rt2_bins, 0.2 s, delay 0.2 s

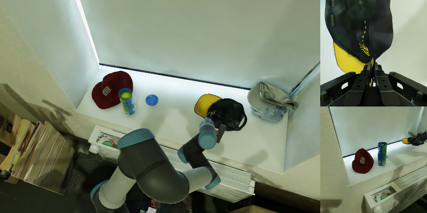R 537 -407 129, 68 -17 -71, -64 35 -69, 4. Camera 5 -172 1293, 46 1 -89, 0 -100 -2

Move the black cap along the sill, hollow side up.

0 128 128 127 128 128 128 254
